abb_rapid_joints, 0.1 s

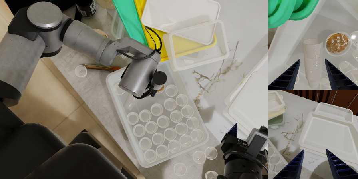R joints -6 -42 -4 -136 -37 73 -80, 430 -252 176, 76 21 -61, 33 -94 9, 55. L joints -66 42 -66 -104 65 86 3, 326 85 37, 6 1 -100, 20 -98 0, 62. Camera 204 -4 965, 11 10 -99, 68 -74 0
T_ROB_R: MoveAbsJ [-6.4,-41.9,-3.5,-136.1,-36.7,73.5,-80.5], vmax, fine, tool0;
T_ROB_R: g_MoveTo 55.4;
T_ROB_L: MoveAbsJ [-65.8,42.2,-66.4,-103.7,65.5,86.3,2.7], vmax, fine, tool0;
T_ROB_L: g_MoveTo 62.3;

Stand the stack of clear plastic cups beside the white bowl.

T_ROB_R: g_MoveTo 55.5;
T_ROB_L: MoveAbsJ [-65.1,41.3,-67.2,-102.1,64.5,85.1,3.5], vmax, fine, tool0;
T_ROB_L: g_MoveTo 60.6;
